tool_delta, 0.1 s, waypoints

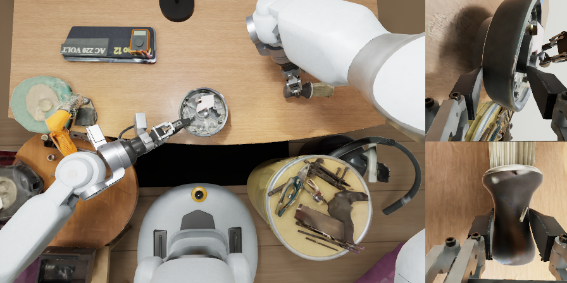R 308 661 210, 52 81 -27, -2 -31 -95, 36. L -54 631 96, 75 46 47, 39 -89 25, 47. Camera 871, 5 100 7, 100 -5 0

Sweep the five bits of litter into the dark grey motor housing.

R498496509500499500464 L507491507501501500456
